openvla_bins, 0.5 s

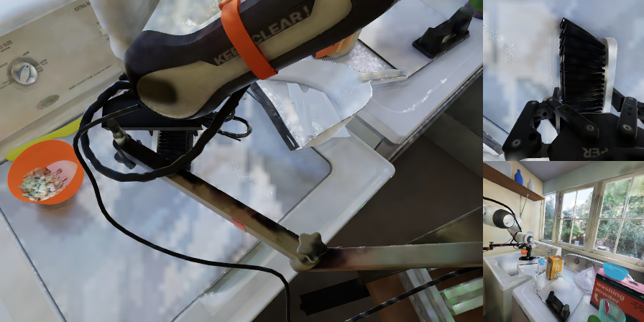R -130 -57 602, 0 48 88, -100 -1 0, 76. Camera 533, 0 -46 -89

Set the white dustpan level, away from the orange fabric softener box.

136 105 85 128 130 131 255
